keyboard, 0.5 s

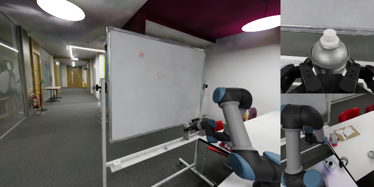R 518 520 1152, -46 54 71, 83 -2 55, 63. Camera 654, 0 13 99, 100 -3 0

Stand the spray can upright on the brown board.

> d178 r4 w40 e10 j1 x40
